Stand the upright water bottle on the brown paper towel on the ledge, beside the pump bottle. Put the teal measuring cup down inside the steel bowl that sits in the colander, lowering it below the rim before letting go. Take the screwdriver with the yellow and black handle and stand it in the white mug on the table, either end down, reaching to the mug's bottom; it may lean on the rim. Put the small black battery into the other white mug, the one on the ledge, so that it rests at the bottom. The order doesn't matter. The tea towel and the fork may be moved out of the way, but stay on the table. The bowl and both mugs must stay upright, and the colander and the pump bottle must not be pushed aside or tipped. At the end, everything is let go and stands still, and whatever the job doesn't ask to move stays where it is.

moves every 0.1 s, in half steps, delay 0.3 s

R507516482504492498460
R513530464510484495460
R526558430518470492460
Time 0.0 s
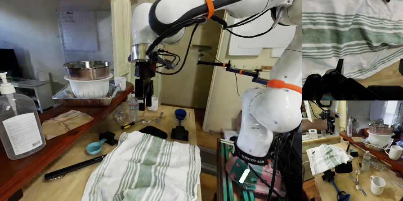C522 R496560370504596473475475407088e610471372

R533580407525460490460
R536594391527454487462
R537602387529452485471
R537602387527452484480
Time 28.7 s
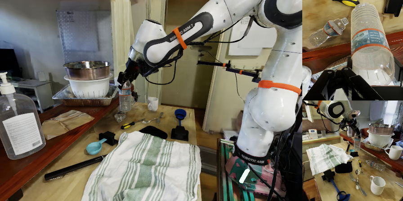C522 R462556434458588523450499414062e596473380

R365428420
R346458427503500497490
R331478433
R323498439503502497490
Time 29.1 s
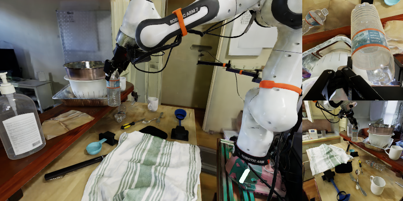C522 R450542417457588522453499412062e592473378

R319508443503502497490
R331522454
R346532464503504500490
R381546482503506500490
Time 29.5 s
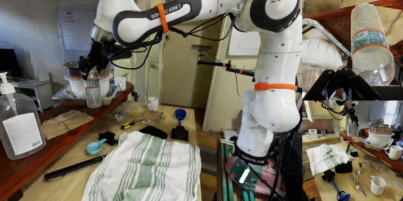C522 R426542403457588519458499409062e573480381

R412554495503508500490
R445546505506508500490
R464532511506508500490
R474518509506508502490
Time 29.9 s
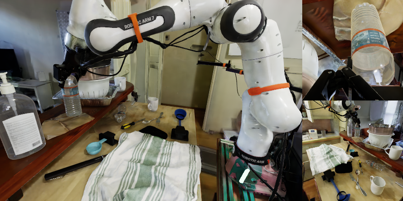C522 R411551398457589517459498409062e560488382

R479510509506508505490
R482500508506508505490
R483498507507508504490
R486498507506508502490
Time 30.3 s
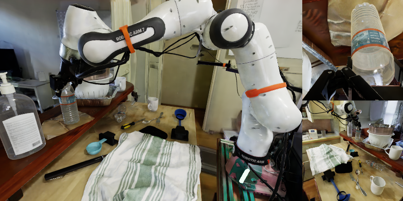C522 R408557399459589517459499409062e555492383

R486498507506508502490
R486498507506508502490
R486498507506508502490
R488498508506506502490
R489498506503504503490
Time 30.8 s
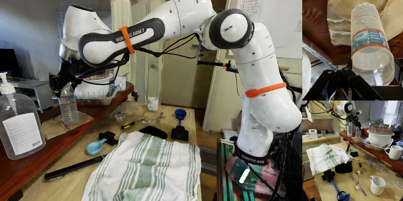C522 R408557399458589518458499409062e555492383

R495500506
R498500506
R499498504
hold
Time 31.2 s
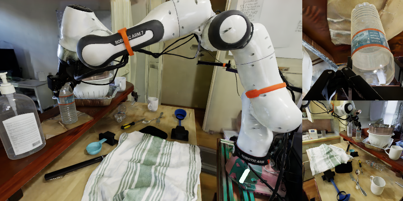C522 R407557399458588521456500410062e554493382

hold
hold
hold
R503498500500500500526
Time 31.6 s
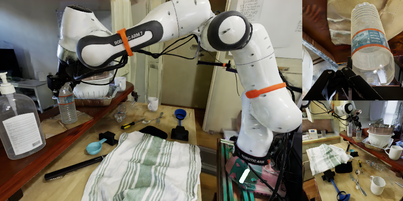C522 R406557400458588521456500410062e553493382

R503498500500500500526
R503498500500500500526
R504500498501500498520
R505504497501500498511
R505504497
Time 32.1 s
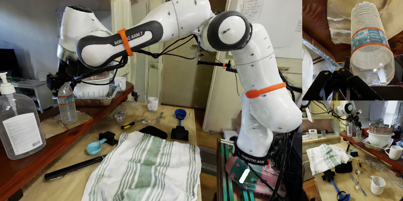C522 R406557400457588521456500410081e553493382

R505504497
R505504497
R505504497
R507504498
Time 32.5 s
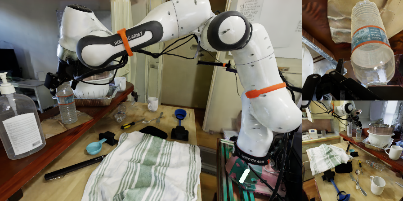C522 R406557400457588521456500410088e553493382

R506504500
R506502500
R504500501
R504500501
R504498501
R512474495
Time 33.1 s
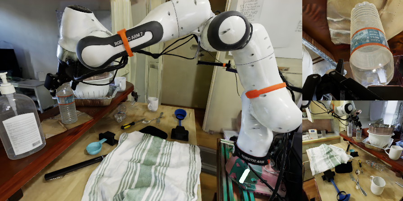C522 R406557399457588521456501410088e554493382

R521450491
R540408484
R557378478
R584420486495500493500
R607476495492500488500
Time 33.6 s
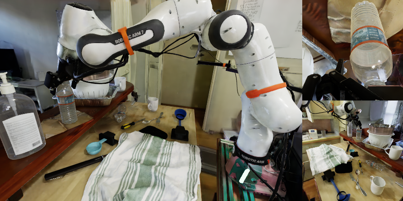C522 R408550399457587523455501411088e557490381

R617556506488500484500
R616608516487500481500
R606638521486498483500
R593646517486498485500
